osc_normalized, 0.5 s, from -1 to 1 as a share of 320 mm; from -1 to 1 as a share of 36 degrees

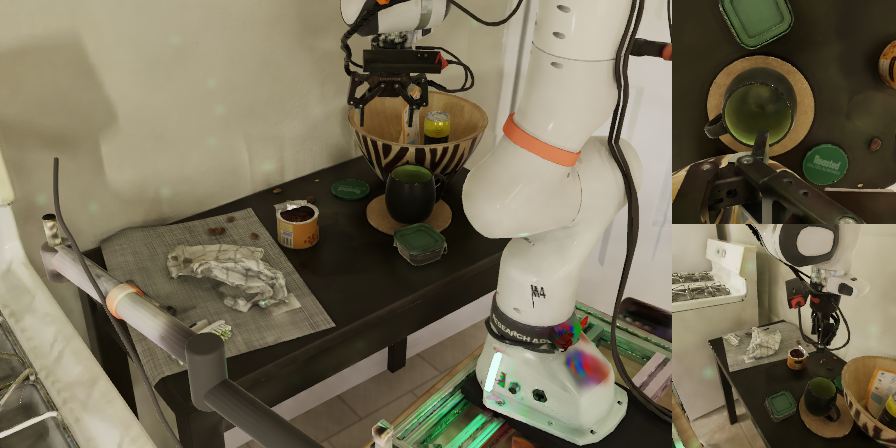R 472 -210 237, 3 2 -100, 69 72 4, 89. Camera -427 846 871, 60 -61 -53, -72 -70 0

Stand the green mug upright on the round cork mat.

[-0.001, 0.000, 0.000, -0.001, -0.002, -0.006, -1.00]
